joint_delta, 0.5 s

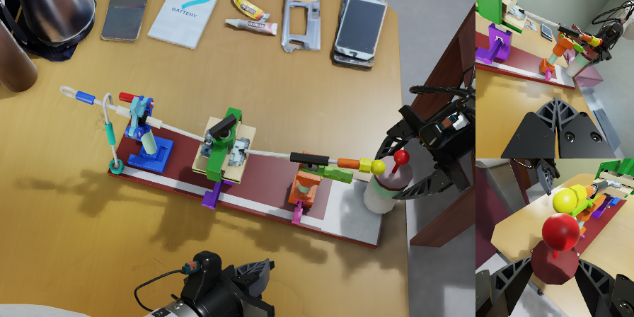R joints -16 -49 -11 -56 41 -29 85, 407 -165 96, -40 58 -70, 83 56 -1, 53. L joints 47 -29 24 -135 -76 -28 39, 252 17 89, 64 -57 -52, -27 -80 54, 0. Camera 92 42 834, 40 4 -91, 11 -99 0

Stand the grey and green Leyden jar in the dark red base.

R502496500499503498502459
